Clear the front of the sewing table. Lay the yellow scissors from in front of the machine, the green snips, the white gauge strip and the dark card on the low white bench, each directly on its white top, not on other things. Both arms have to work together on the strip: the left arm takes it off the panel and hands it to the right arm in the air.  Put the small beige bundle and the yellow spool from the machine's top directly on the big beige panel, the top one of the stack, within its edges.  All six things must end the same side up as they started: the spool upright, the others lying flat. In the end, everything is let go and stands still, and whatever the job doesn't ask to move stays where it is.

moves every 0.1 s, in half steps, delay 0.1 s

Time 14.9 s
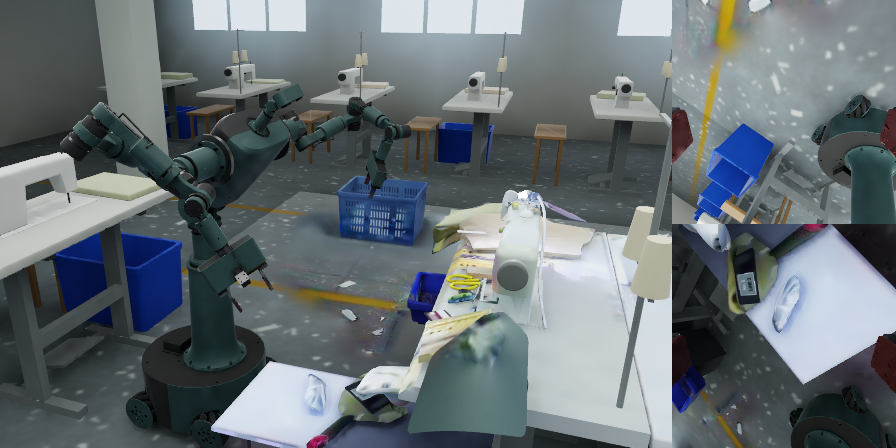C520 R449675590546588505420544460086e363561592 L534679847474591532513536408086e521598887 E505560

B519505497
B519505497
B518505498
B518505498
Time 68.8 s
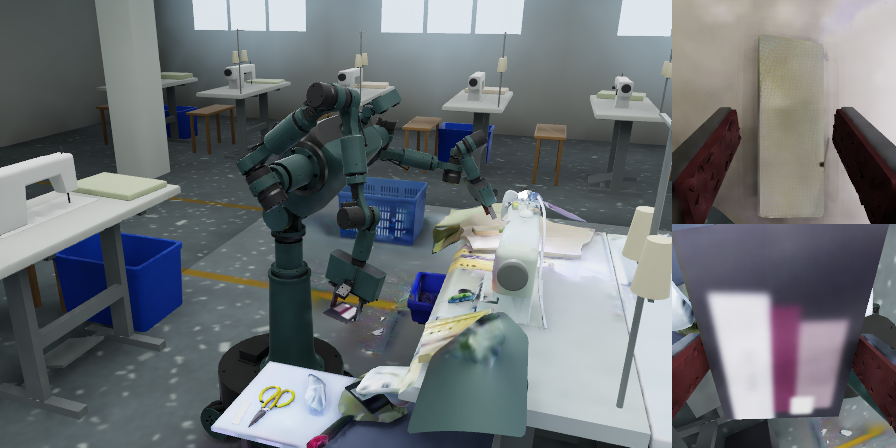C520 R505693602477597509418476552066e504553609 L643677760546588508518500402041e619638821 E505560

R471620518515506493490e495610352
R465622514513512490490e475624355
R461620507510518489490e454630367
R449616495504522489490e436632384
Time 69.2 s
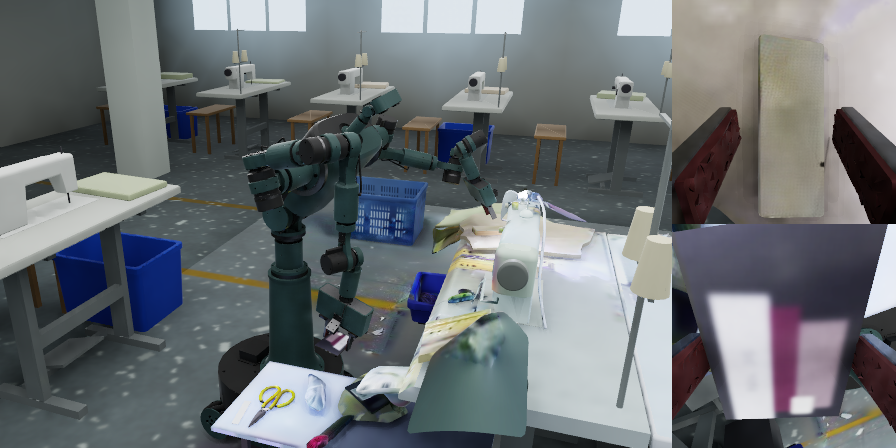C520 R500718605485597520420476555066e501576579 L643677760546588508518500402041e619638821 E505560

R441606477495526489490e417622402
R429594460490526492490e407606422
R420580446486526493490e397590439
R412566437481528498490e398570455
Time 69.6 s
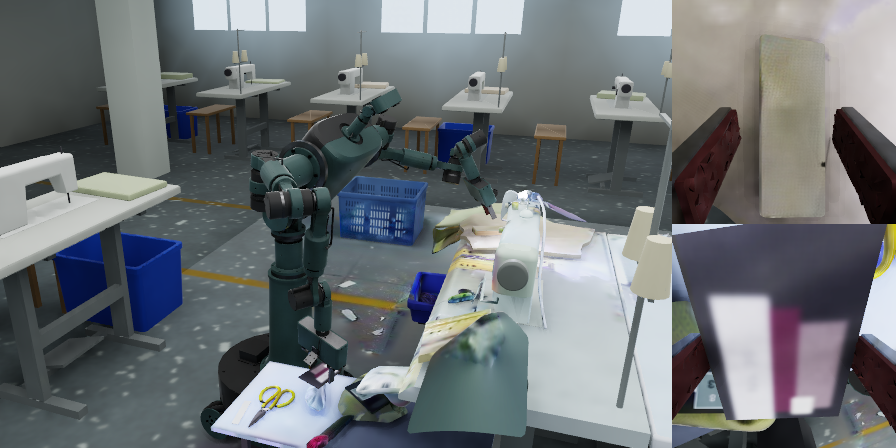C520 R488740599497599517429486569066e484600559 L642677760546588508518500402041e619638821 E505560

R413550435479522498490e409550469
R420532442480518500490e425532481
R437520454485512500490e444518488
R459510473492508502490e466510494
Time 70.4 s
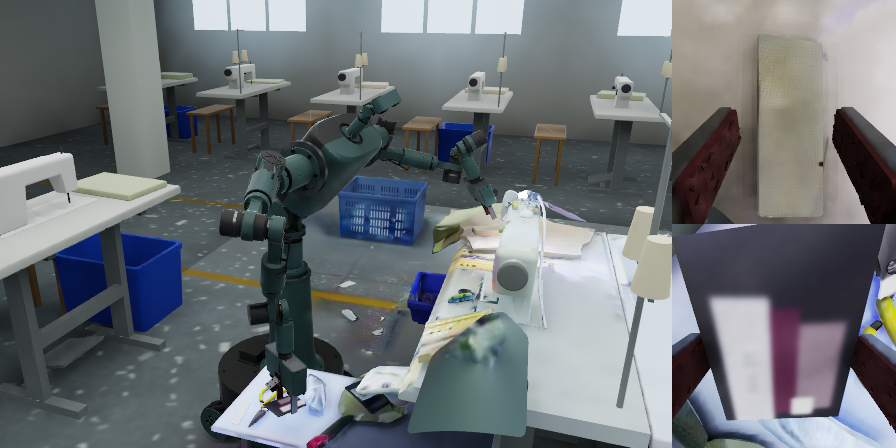C520 R467750583499600500443500582066e462611552 L642677760546588508518500402041e620638821 E505560

hold
L499500494501502502500e502498495
L493500475502510504500e507488486
L481496449501520506500e513476472
L472492429502528508500e518464459
L464490413502534510500e521448446
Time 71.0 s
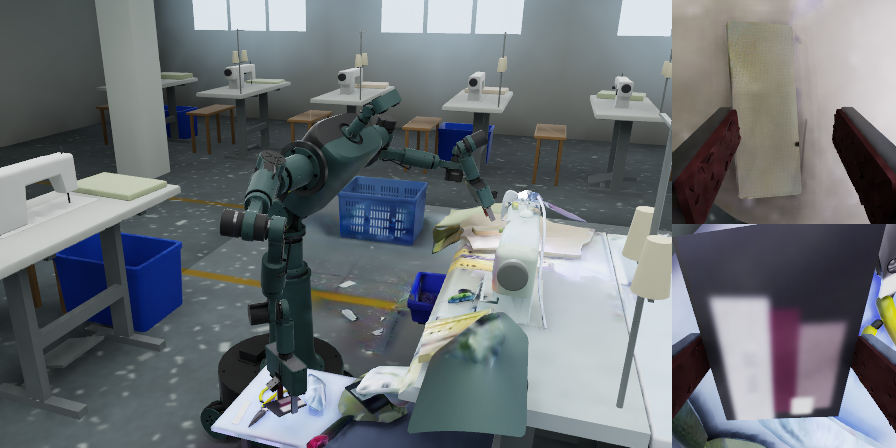C520 R467750583499600500443500582066e462611552 L639676751543590503504501400041e622632815 E505560

L456486404505538511500e521434435
L446480402507540510500e517420426
L440476404508540512500e511404422
L439476409509536511500e501394420
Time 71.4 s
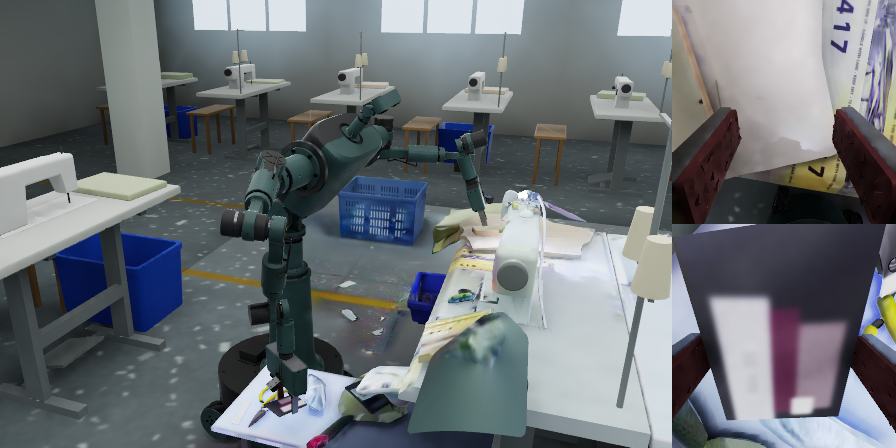C520 R467750583499600500443500582066e463611552 L629674733535594497478505403041e625619803 E505560

L443472418510532508500e489384419
L449468427511528506500e475376421
L460466432511520504500e461372425
L473462437507512501500e447374432
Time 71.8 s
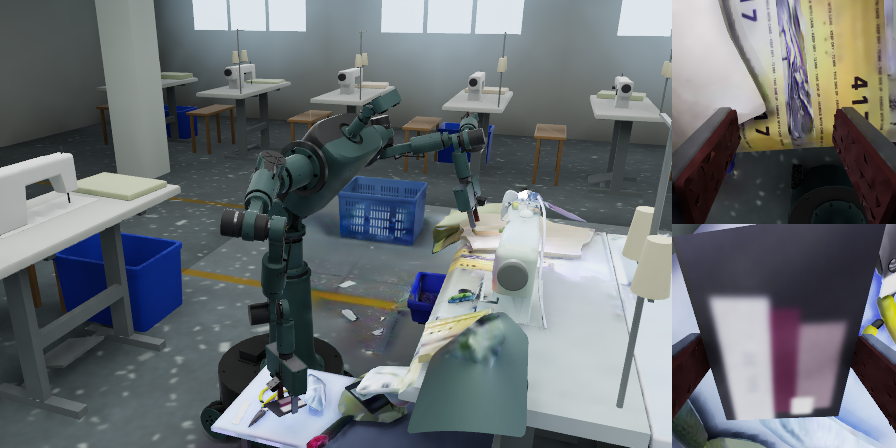C520 R467750583499600500443500582066e463611552 L615668714527596498454511412041e620592784 E505560

L489456439503504497500e435376440
L507450439497498493500e424386449
L524442438492494488500e416396457
L537432437486492484500e413408463
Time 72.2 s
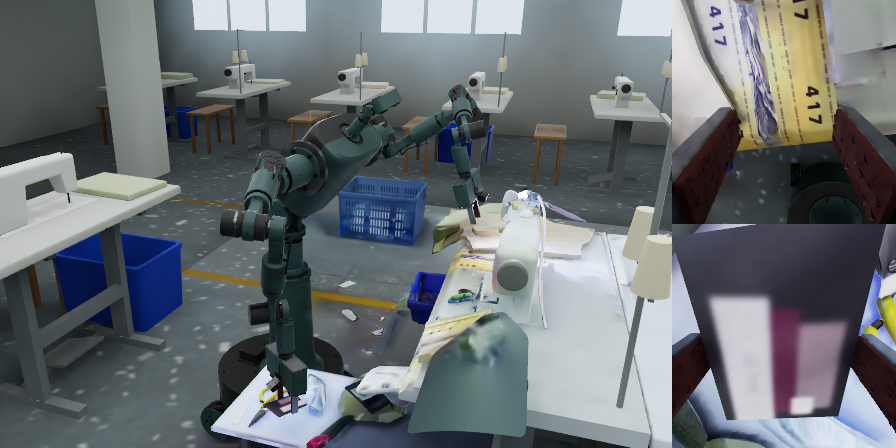C520 R467750583499600500443500582066e463611552 L615659703530595498454512412041e607570773 E505560

L547424439483490482500e411420470
L553418443482490480500e415434473
L553412447482492480500e419446478
L547416454483492482500e432460485
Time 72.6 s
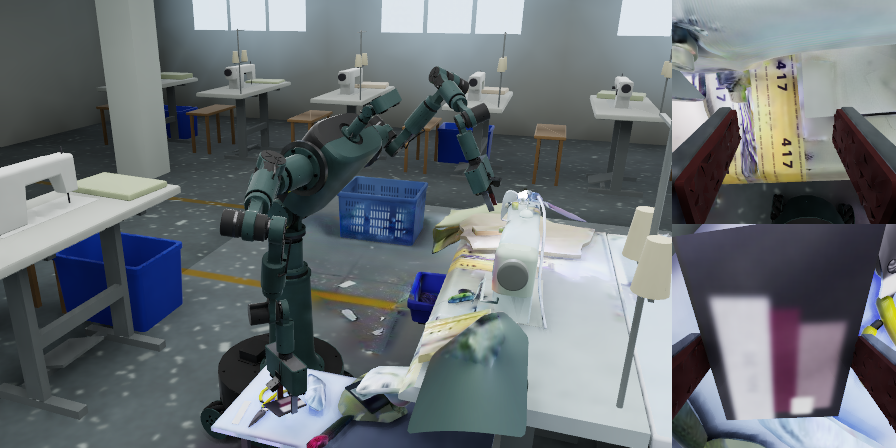C520 R467750583499600500443500582066e462611552 L627641688544589488463506407041e588553767 E505560

L541426464484494483500e444470488
L531444477487496486500e460480494
L520464486492498493500e476488496
L508486494e492496497
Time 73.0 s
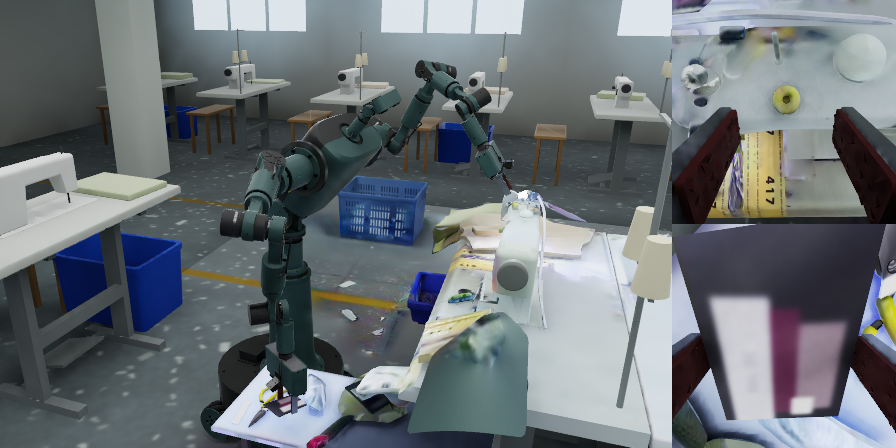C520 R467750583499600500443500582066e462611552 L633630683553583481466501406041e579547765 E505560

hold
hold
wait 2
R500510500 L504512498
R501520502 L507524497
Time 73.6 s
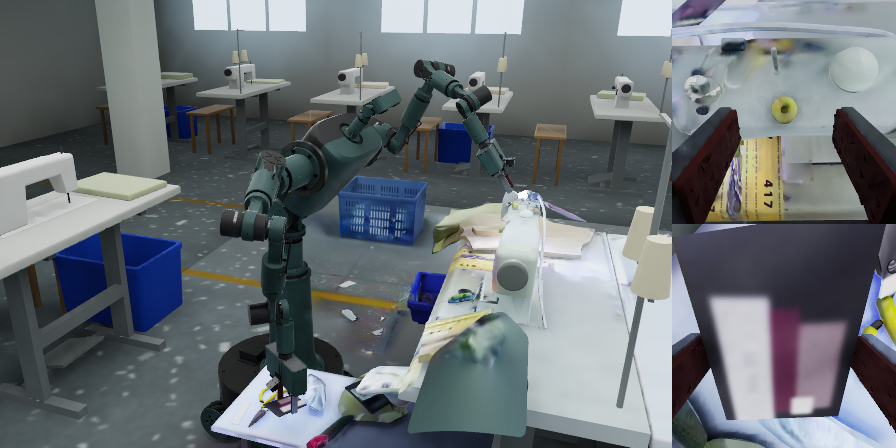C520 R467751583499600500443500582066e463612552 L634628682553582481466500406041e578547764 E505560

R499522503 L508528498
R498522501 L510528498
R498520501 L510524498
R498520501 L510524498
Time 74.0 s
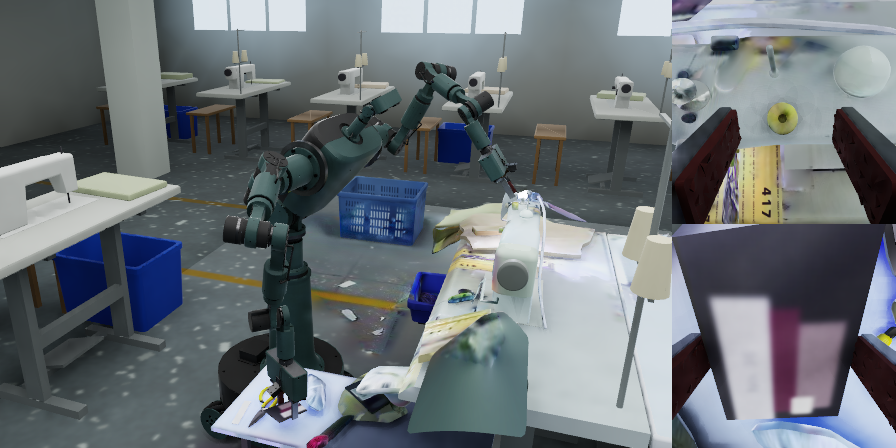C520 R467755583499600500443500582066e464616552 L636633681554582480466500406041e579549763 E505560

R498524501 L511524495
R498524501 L513524494
R499516503 L510516498
R501516502 L504516500
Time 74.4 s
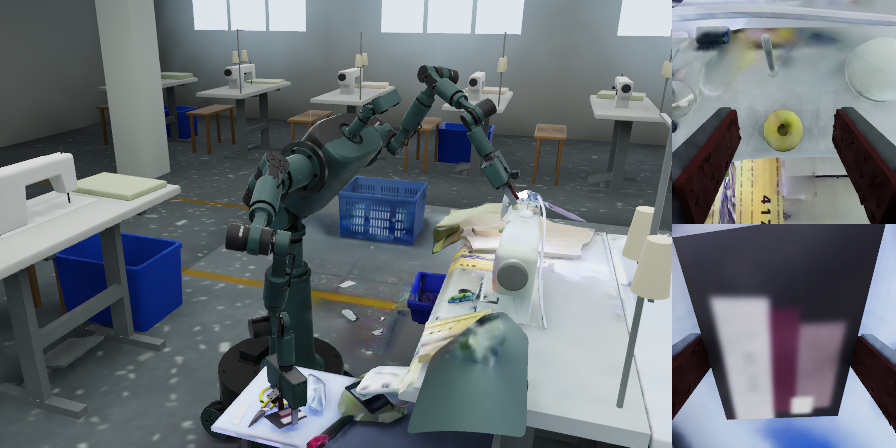C520 R467760583499600500443500582066e465620552 L638638681553582481466500406041e581551761 E505560

R500522500 L504522498
R498520501 L504520498
R498514501 L504516498
R499506503500500500515 L502508499500500500467
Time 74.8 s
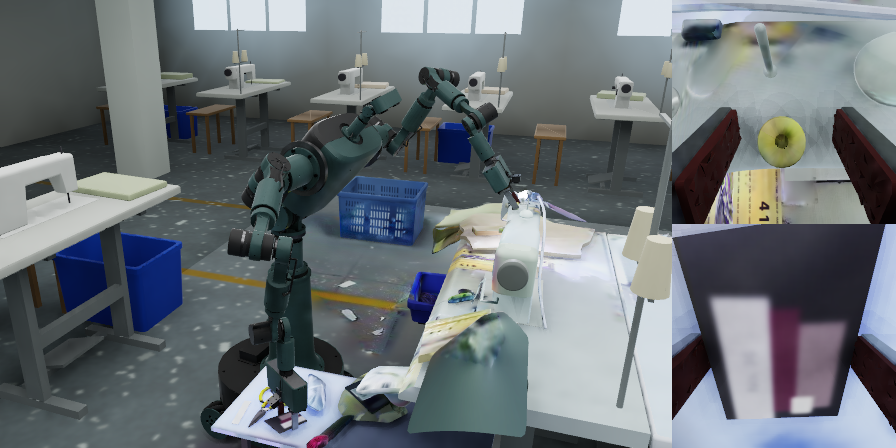C520 R467764583499600500443500582066e466623553 L640642680554582480466500406041e581552759 E505560

R501502502500500500515 L500502500500498500467
R500500500500500500507 L500500500500498500482
L500502500500500500491
L500500500500500500491
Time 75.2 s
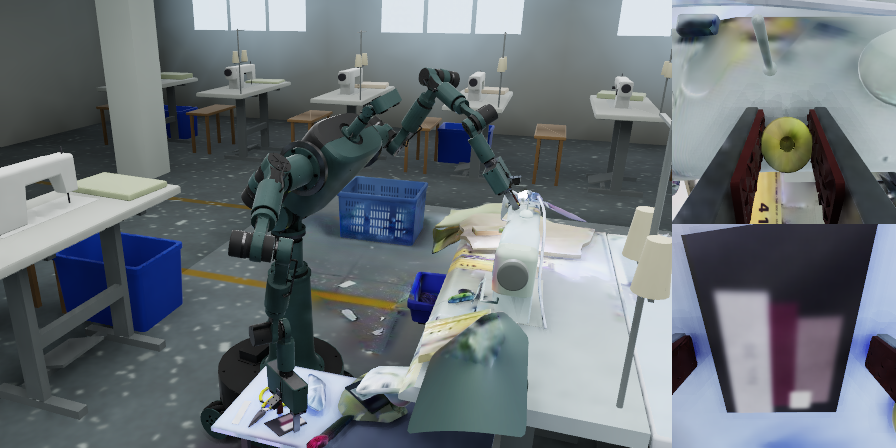C520 R467764583499600500443500582080e466624553 L640642680554582481466500406018e581553759 E505560

L500500500500500500491
R500492500 L500490500
R500482500 L500476500
R500482500 L500476500
R499480498 L496476502
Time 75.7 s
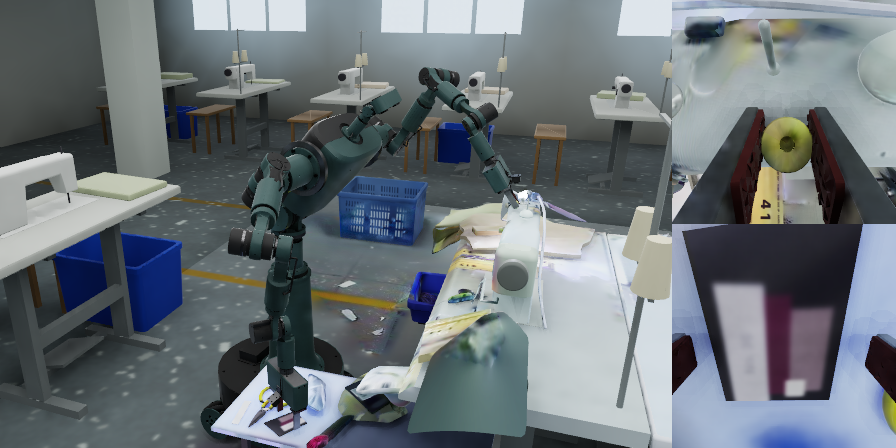C520 R468762584499600500443499582080e466622553 L639640681553582481467500406018e581552760 E505560

R500476500 L490478502
R500472500 L490476502
R499482498 L495484503
R499482498500500500473 L495486503
